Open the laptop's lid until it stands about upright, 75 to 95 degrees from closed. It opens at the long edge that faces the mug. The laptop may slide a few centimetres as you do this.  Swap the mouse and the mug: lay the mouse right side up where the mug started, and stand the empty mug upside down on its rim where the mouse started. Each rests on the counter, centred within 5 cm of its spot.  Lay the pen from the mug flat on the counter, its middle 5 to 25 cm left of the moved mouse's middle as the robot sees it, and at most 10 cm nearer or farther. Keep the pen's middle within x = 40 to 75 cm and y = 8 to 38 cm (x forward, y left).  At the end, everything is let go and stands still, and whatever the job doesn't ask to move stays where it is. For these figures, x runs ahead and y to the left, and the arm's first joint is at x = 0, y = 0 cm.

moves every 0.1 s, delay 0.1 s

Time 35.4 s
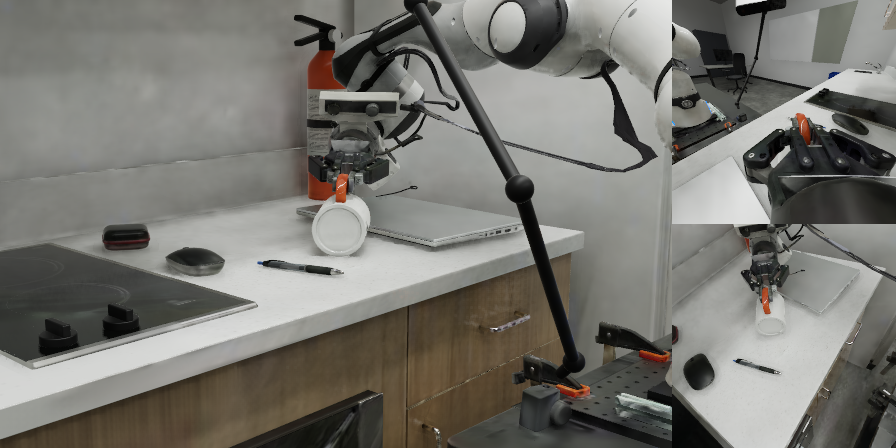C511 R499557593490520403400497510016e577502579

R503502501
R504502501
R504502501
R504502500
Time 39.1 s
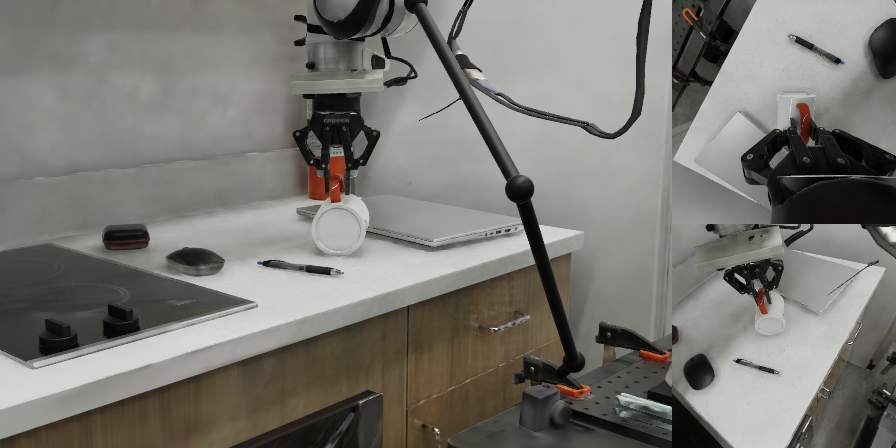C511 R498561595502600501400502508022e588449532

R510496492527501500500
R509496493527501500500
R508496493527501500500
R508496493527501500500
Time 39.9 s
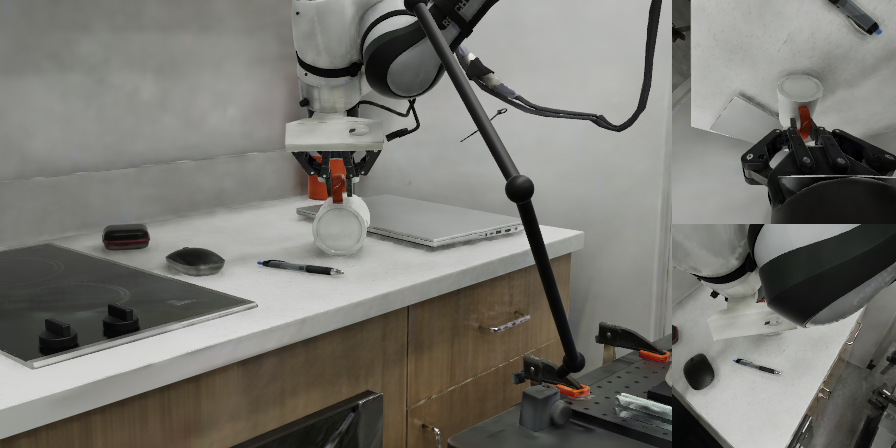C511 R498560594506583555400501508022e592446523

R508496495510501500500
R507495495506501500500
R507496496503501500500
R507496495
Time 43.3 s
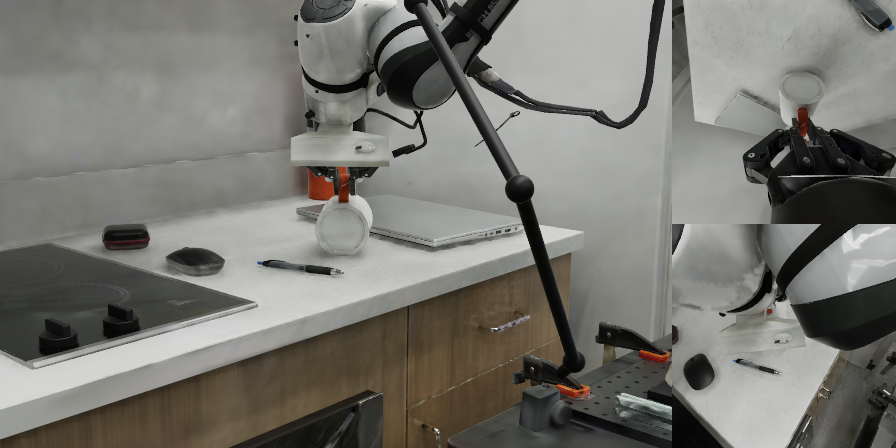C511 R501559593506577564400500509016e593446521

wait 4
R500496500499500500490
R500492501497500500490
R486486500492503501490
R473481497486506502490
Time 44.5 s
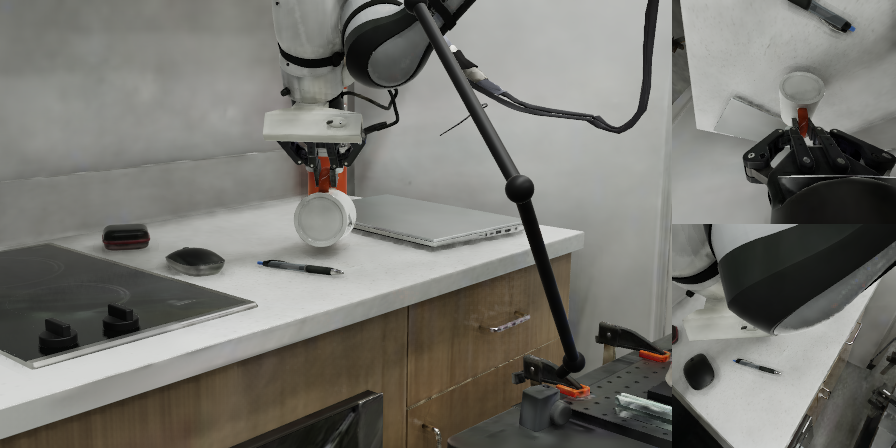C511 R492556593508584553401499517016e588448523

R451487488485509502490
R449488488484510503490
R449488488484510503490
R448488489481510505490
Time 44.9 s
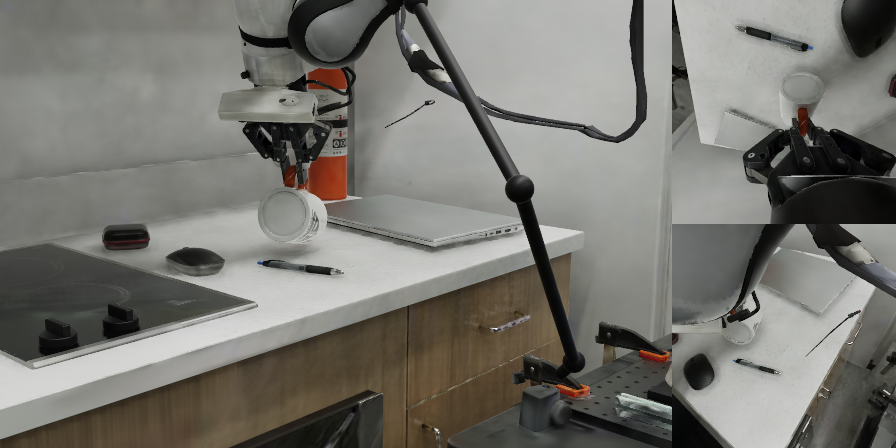C511 R480554590510591540404499527016e580452527

R447488491479510506490
R454489495476509507490
R460489500475508509490
R472491506474505510490
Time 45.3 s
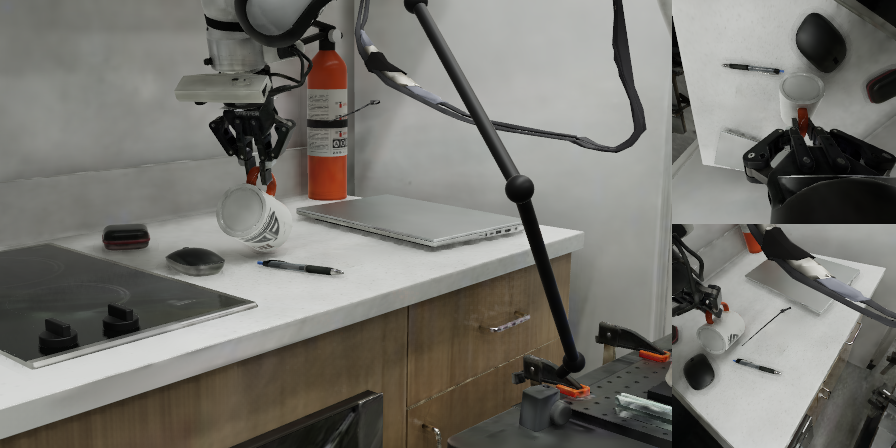C511 R467555588508597522408499539016e571459532

R482492510474503511490
R492495512473501512490
R497498513472500513490
R501502513472499514490
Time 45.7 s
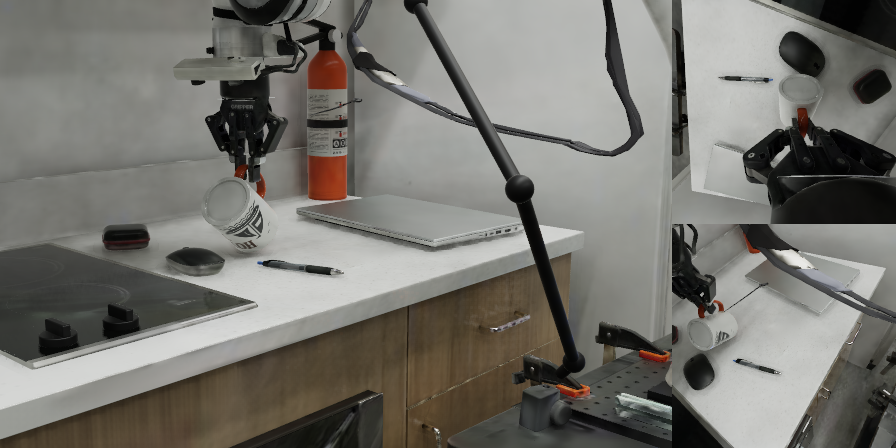C511 R464555593499600498410500544016e569464541

R502504513471498514490
R502507511472497514490
R502510510472497514490
R501512508472497514490
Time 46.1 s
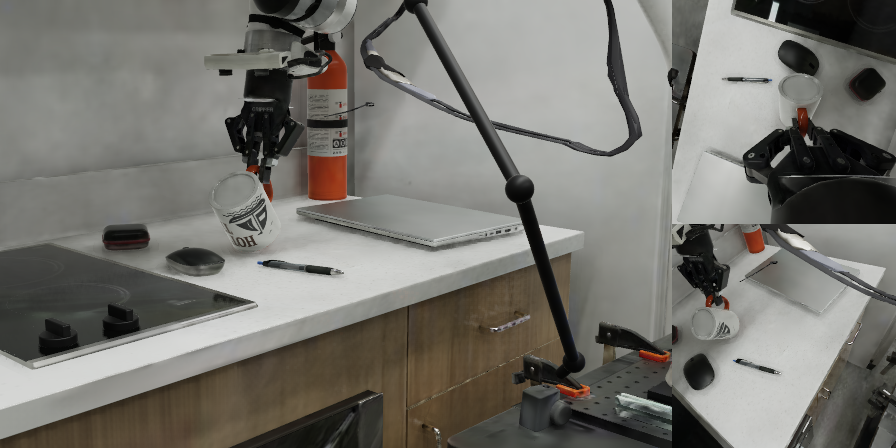C511 R466557599489597476411500545016e572467549

R500514507472497514490
R498515505474497513490
R496512503476497513490
R493507501480498512490
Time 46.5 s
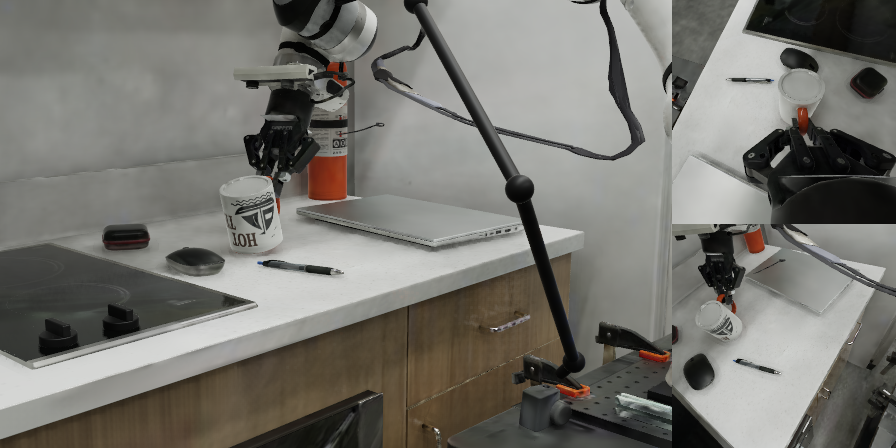C511 R470564605478585451410502544016e573476562

R491497498486498510490
R490492497488498509490
R490488496490498508490
R491488496490498508490
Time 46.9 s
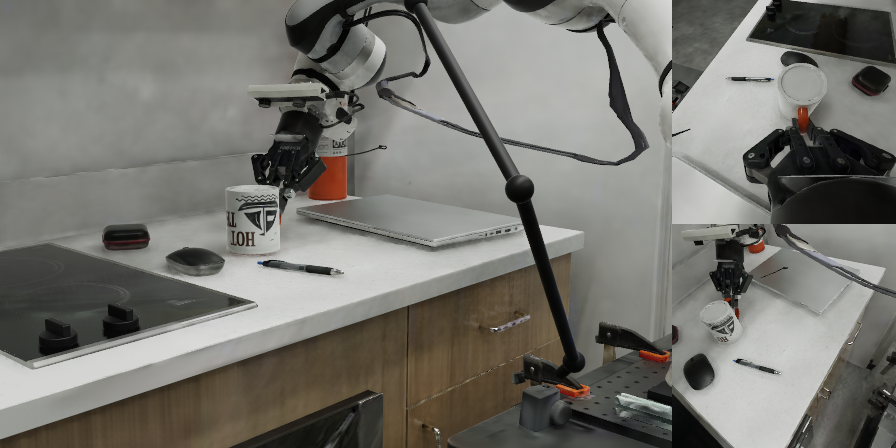C511 R471569607473576441410502544016e574484569

R492490498489499508490
R493492499489499508490
R494494500489499508490
R494493499491499507490
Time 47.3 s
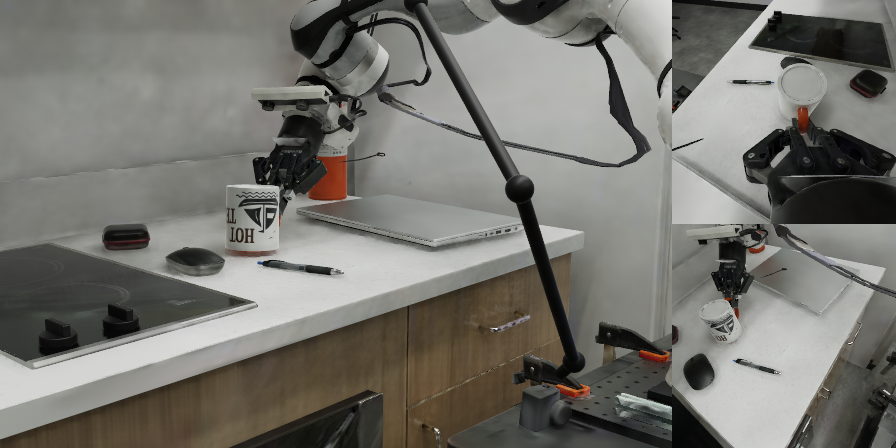C511 R471570608471570435410503544016e574489571

R493493497494499506490
R493492496496499505490
R493492496498499504490
R493492495498499504490
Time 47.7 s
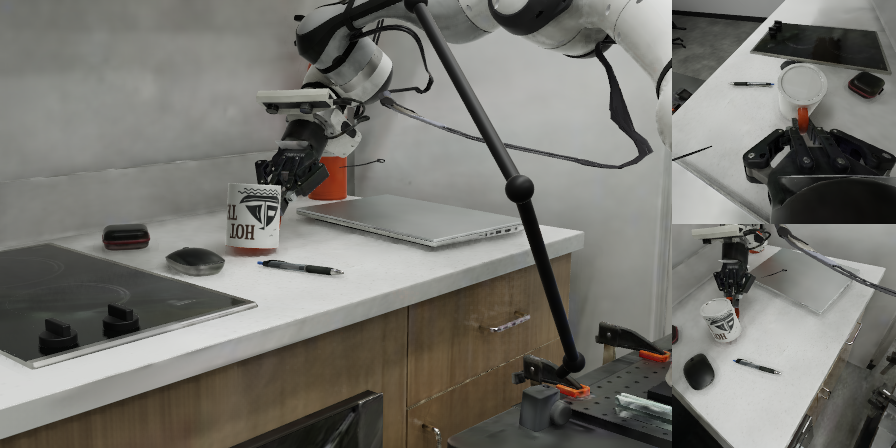C511 R471570609469566432410503544016e574492574

R493492495498499504490
R493492496498499504490
R494492496498499503490
R495492497
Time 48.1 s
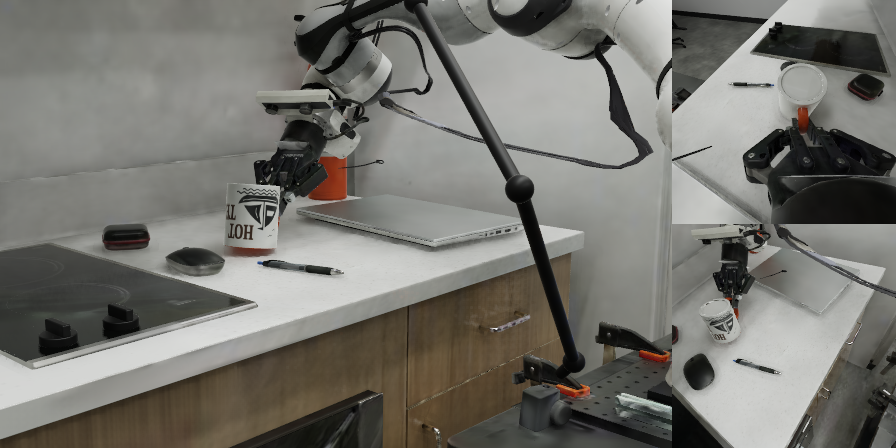C511 R470570608468565431410502543016e574493574

R497492498
R498492499
R499492499
R500493500
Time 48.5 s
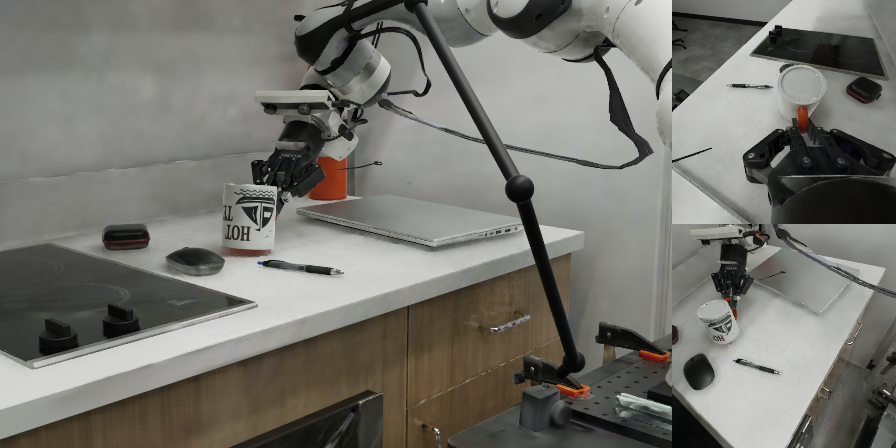C511 R469570608468564430410501543016e574493574

R500495500
R501498500
hold
hold
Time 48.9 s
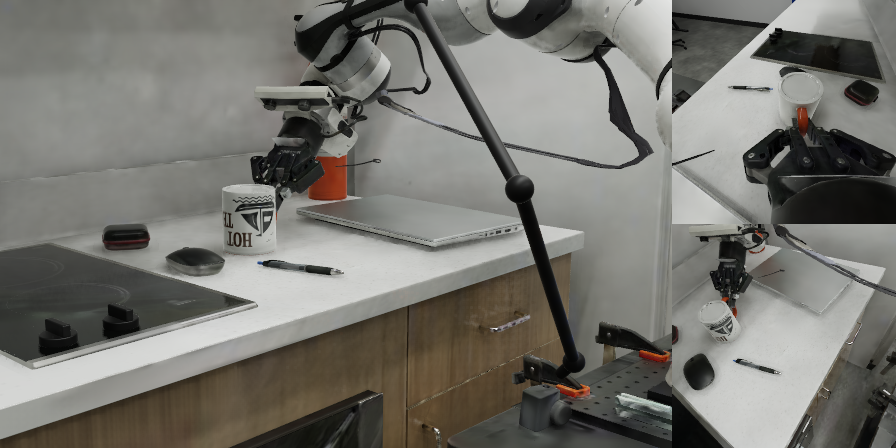C511 R469568608467564430409500542016e574493574

hold
R501500500500501499525
R501500500500501499525
R501500500500501499525
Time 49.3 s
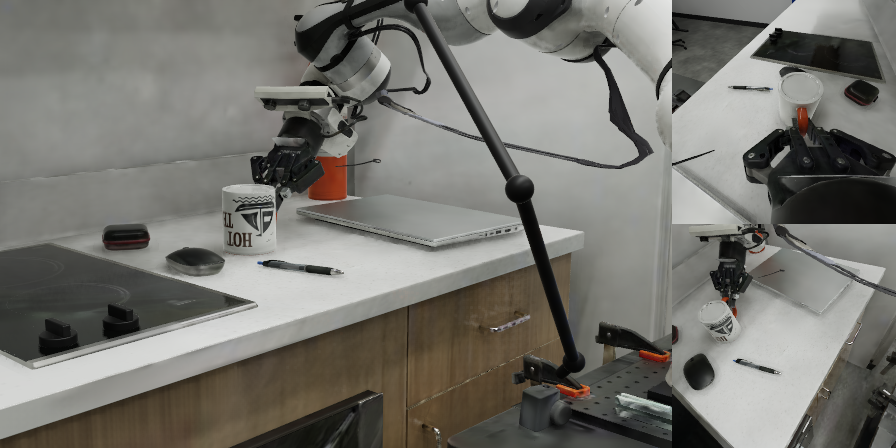C511 R469568608467564430409500542020e574493574

R502500500501500499517
R503498502501500499509
R504496504
R507488509
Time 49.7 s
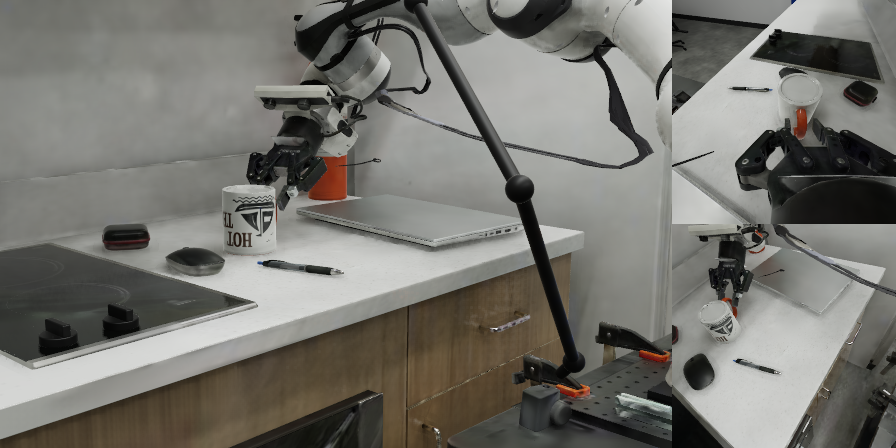C511 R469567608467563430410500543041e574493574

R509482514
R512480516503499499500
R514482517505498499500
R518489514510495499500
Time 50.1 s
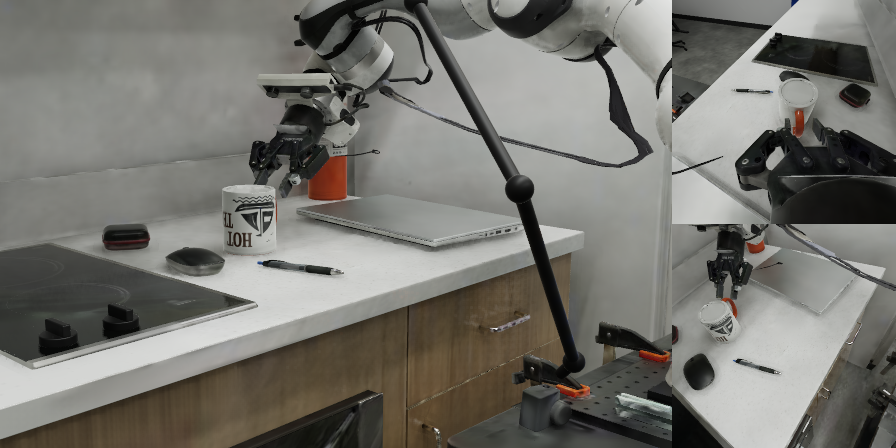C511 R470562610467563430409499542041e574493574

R521496512515492498500
R526504508521488498500
R528510505526486498500
R529514503529485499500
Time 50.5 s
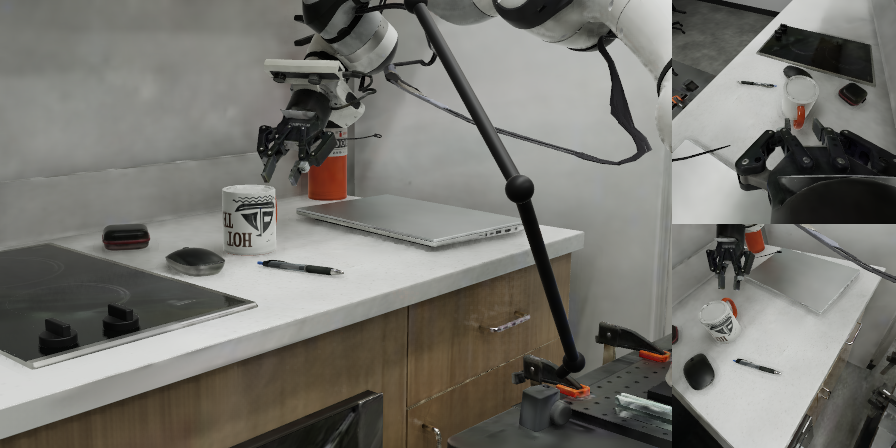C511 R474559614471571436407495537041e575488572

R530515500530484499500
R533515499529484498500
R535514499529484498500
R536514499529484498500
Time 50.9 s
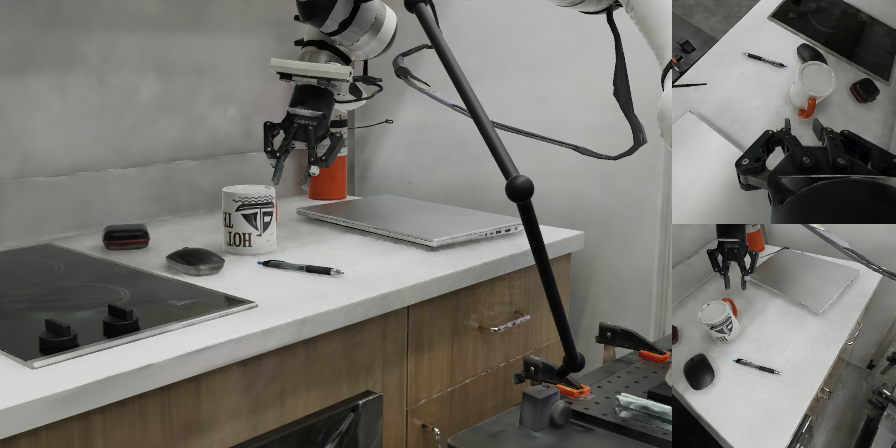C511 R478561615478585452403487522041e577476565

R537514499529483498500
R537513499529483497500
R536512498528482496500
R535511498527482495500
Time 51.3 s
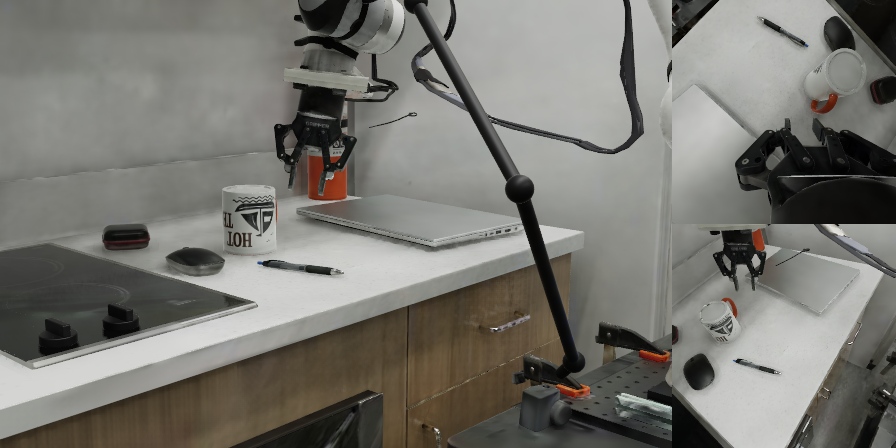C511 R485564616484595472401485506041e581466557

R533510498525482494500
R531509498524482492500
R529508499522482491500
R526506499521482490500
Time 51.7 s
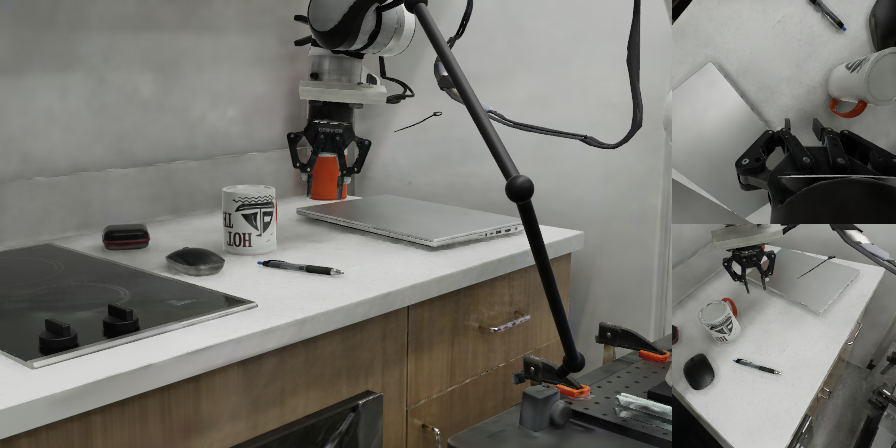C511 R493567616493599492401492490041e583459549

R523506500520483489500
R521505500519484488500
R519505500518485487500
R518504500516485485500
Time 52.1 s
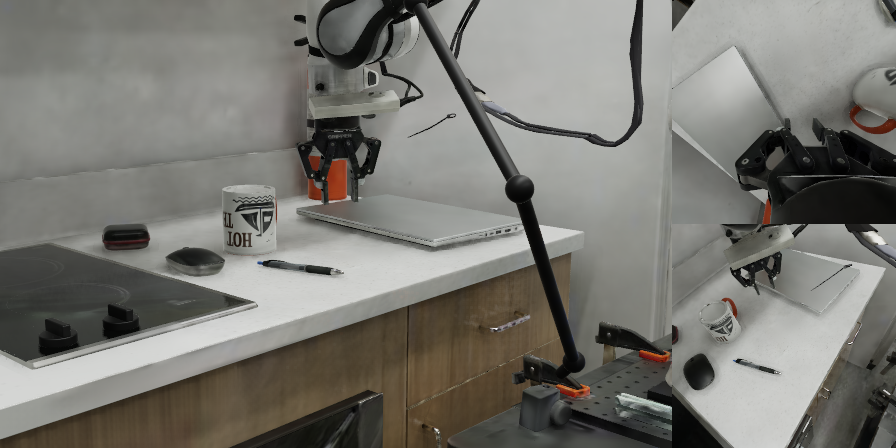C511 R499568617505600508403507476041e584456544

R516504500515485484500
R516503499513486481500
R516503499512487479500
R516503500512487474500
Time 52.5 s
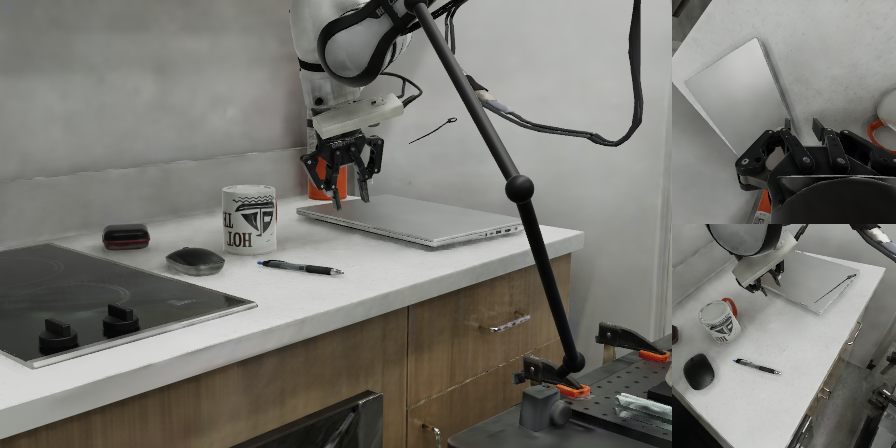C511 R504569617519596522409526467041e582456541

R514504502512486470500
R511506505513486467500
R508508507512486467500
R505510509511487469500
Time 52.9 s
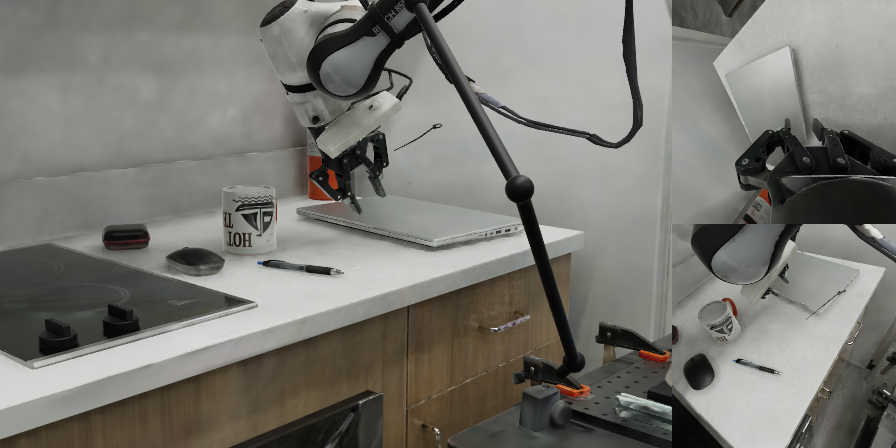C511 R512568615542584535425554463041e577458539

R503511510510488472500
R501511511509489476500
R499510511507490480500
R497510510505492485500
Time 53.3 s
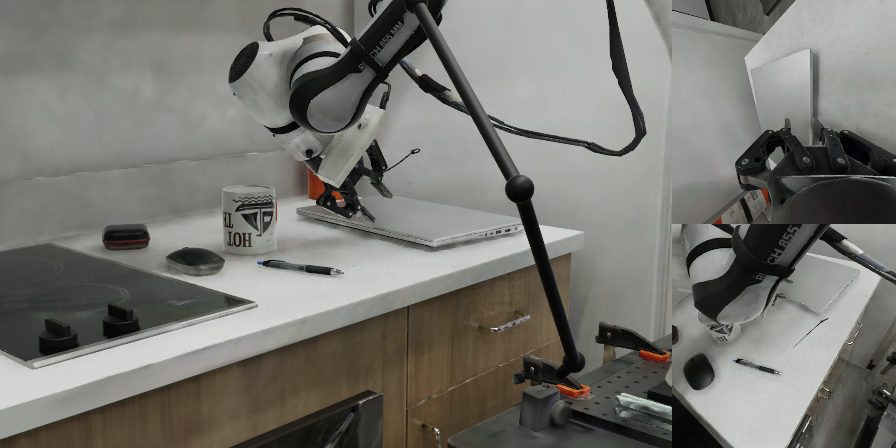C511 R515571616559566546445575463041e569463539

R495509509503493489500
R494510509502494493500
R494512508501495495500
R493511507501495496500
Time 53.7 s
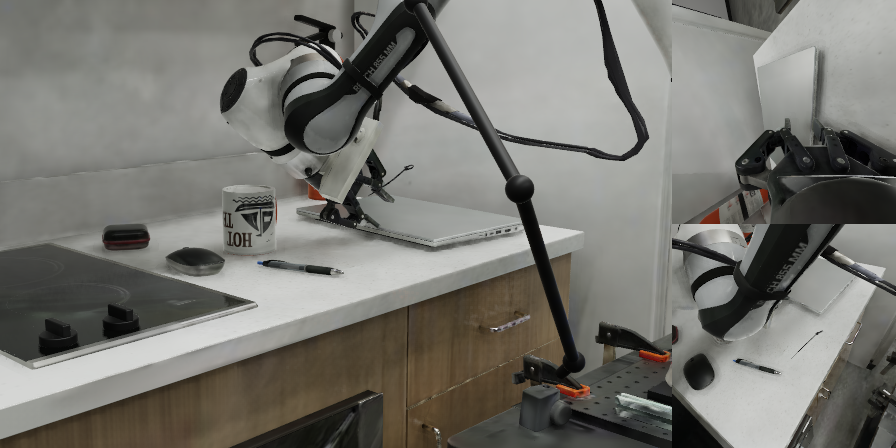C511 R516573617563560549452580464041e565467539

R493510507501495497500
R492508506501495497500
R491506505501495497500
R491505505501495498500
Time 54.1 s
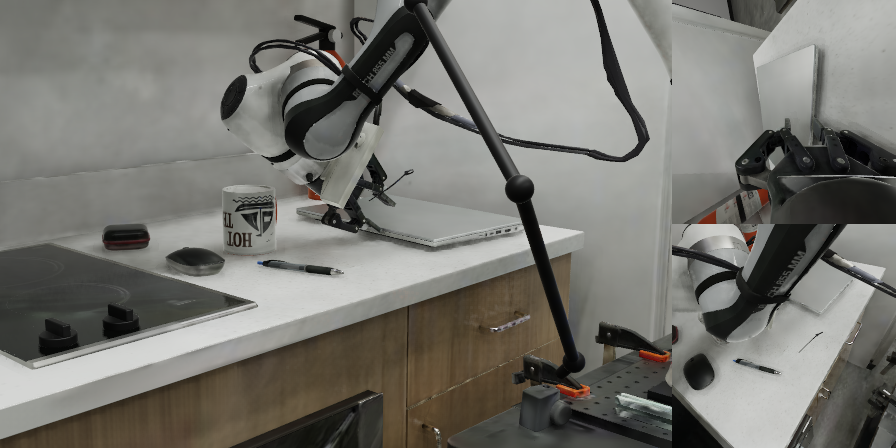C511 R517574617564559549453581464041e564468539

R491505505501495498500
R492505505501495498500
R492505504500496498500
R494505502500497499500
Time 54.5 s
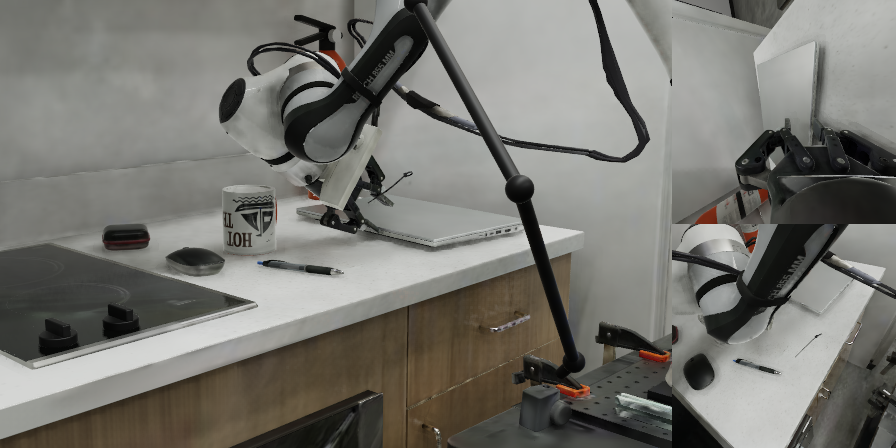C511 R516575618564558551455582464041e563469539

R496503502
R498501502
hold
hold
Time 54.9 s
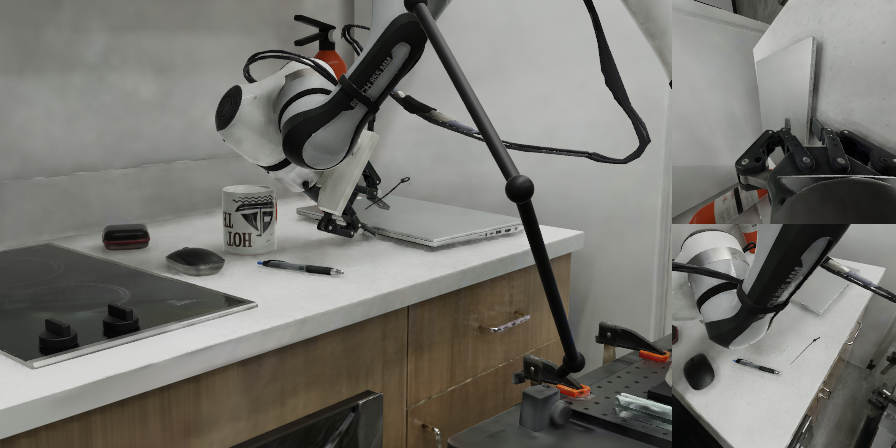C511 R515576618563557553456582464041e562470539

hold
hold
hold
hold
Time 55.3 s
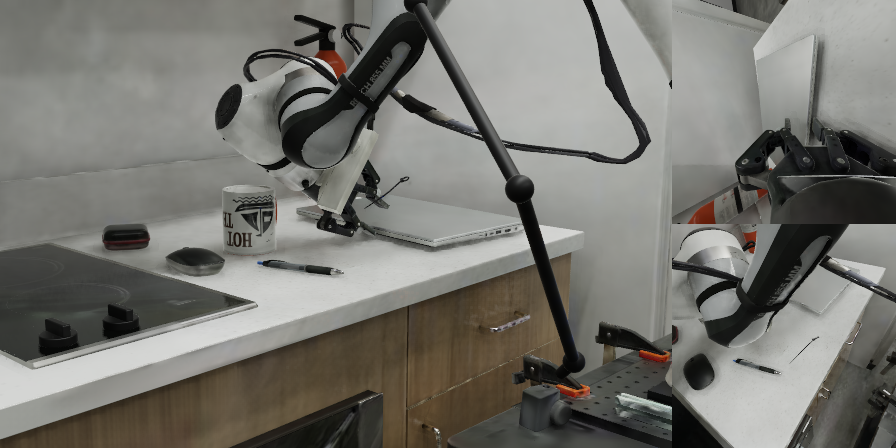C511 R515576619563557553456582463041e562470540

hold
R502500499
R506500502
R509500505
R518500512
R525500517
R522499514
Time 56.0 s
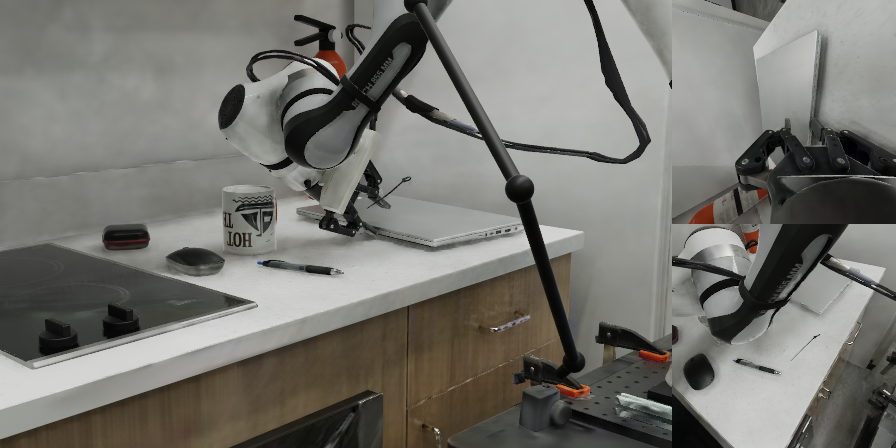C511 R515576620563557553456582463041e562470540

R522498512
R522496512
R522493512
R521490512
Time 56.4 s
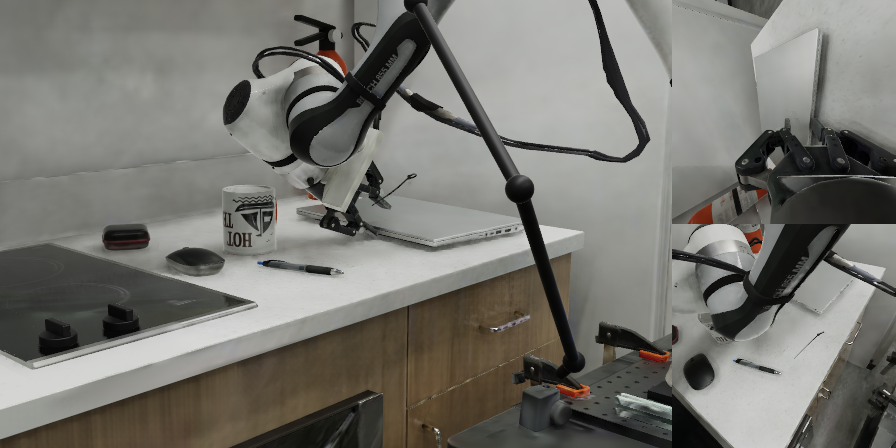C511 R515576621561559553455581462042e563469540

R521487512501501497500
R521484512501501497500
R522481512501501497500
R522478512501501497500
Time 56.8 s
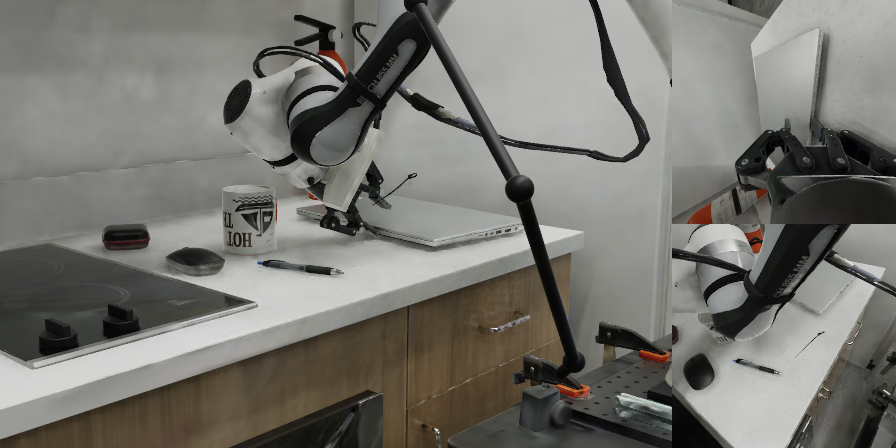C511 R515576621561559553455581461042e564468540

R521476511501501497500
R521474511502502497500
R520474509502502498500
R520473509502502497500
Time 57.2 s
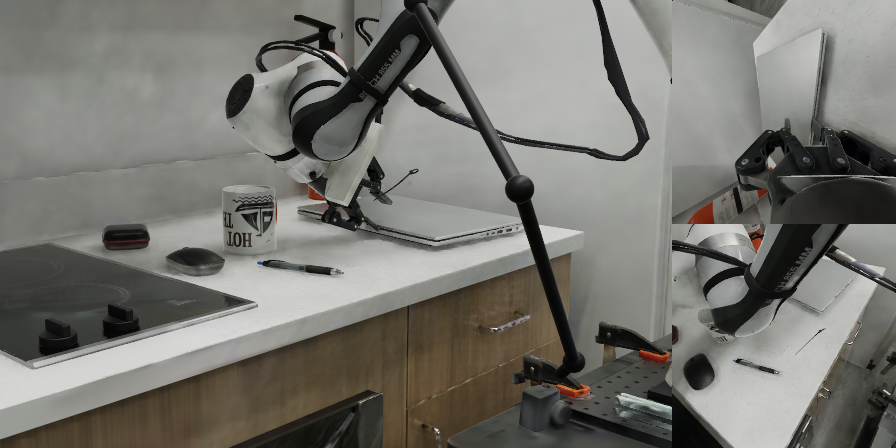C511 R516574621560560553455580461042e565467540

R520471509502502497500
R520469509502502497500
R520468509502502497500
R519471509502503497500
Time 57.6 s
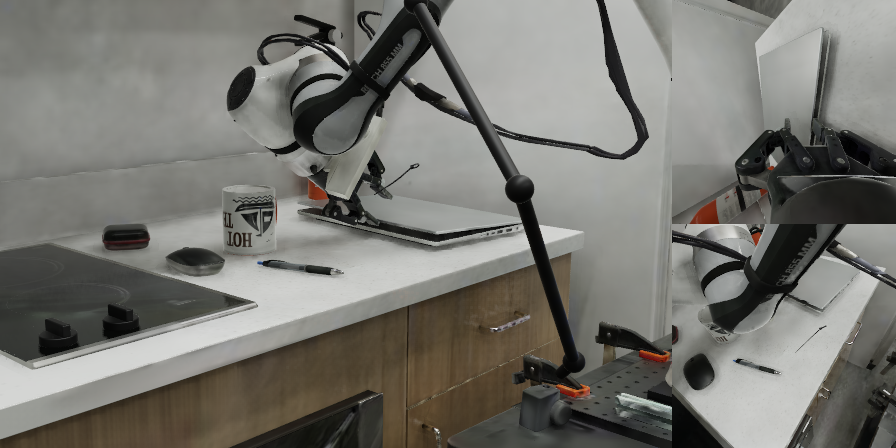C511 R516572621560560553455580460042e566466539

R519474508502503497500
R519478508502503497500
R519481508502503497500
R519482508501503497500
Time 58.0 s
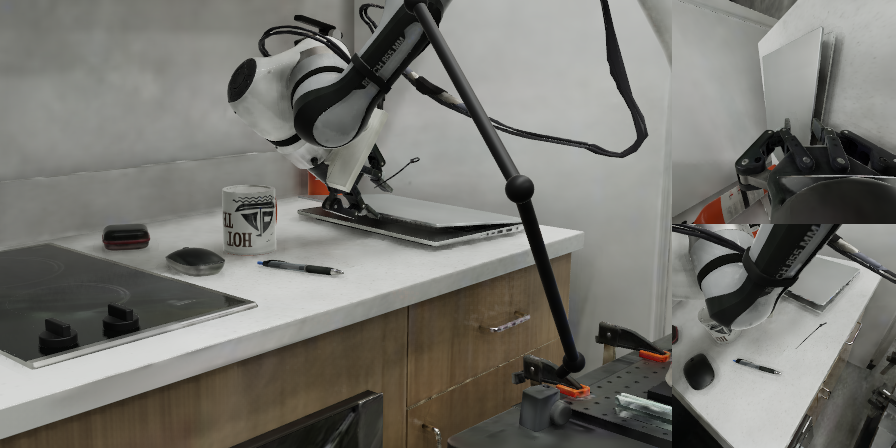C511 R516569622560560554455580461042e567465539

R519482508501503496500
R519482508501503496500
R519482508502503497500
R520479508502503497500
R521476509502503497500
R523468511502503497500
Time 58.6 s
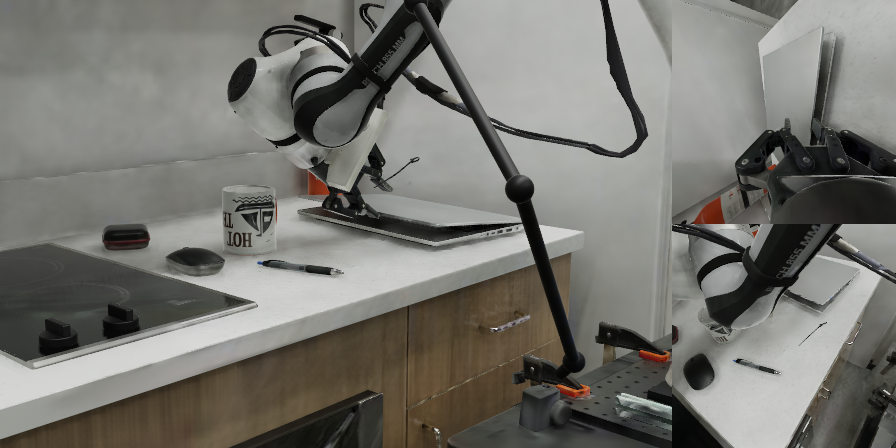C511 R516569622559560554455580460042e567465538

R526460513502503497500
R529453516502503496500
R531449517501503496500
R535447519501503496500
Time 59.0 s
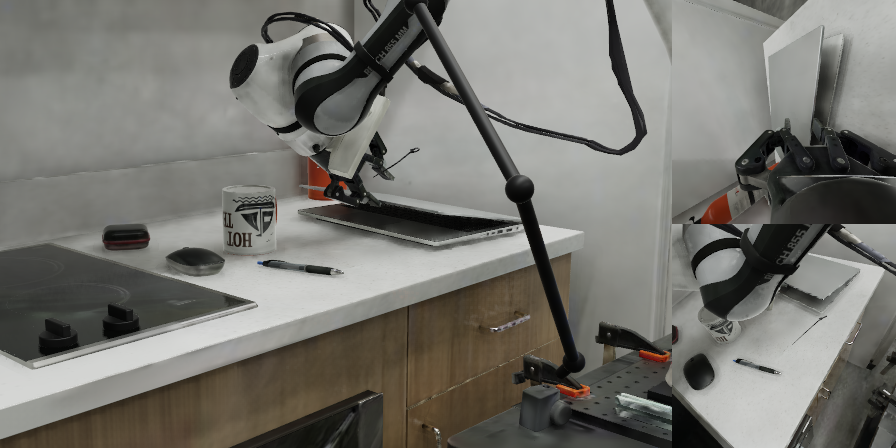C511 R517563623559560554455580460042e569462538

R537447520501503497500
R541447522502503497500
R544448523502503497500
R549450525501503497500
